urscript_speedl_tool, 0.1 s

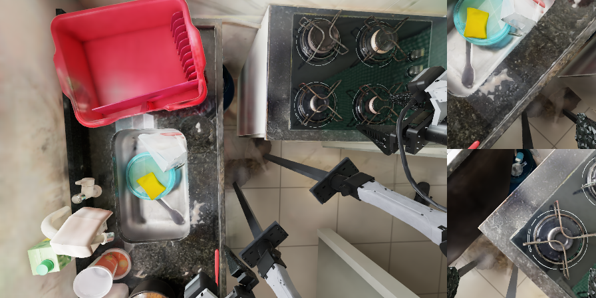R 361 344 53, -32 88 35, 75 0 67, 94. L -4 347 -279, -32 88 35, 74 0 67, 94. Camera 667, 6 100 -7, 100 -6 0

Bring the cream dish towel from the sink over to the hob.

speedl(in_tool([0.000, 0.000, 0.000, 0.00, 0.00, 0.00]), a=5) # right
rq_move(0) # right
speedl(in_tool([0.039, -0.038, 0.011, 0.15, 0.13, -0.13]), a=5) # left
rq_move(15) # left
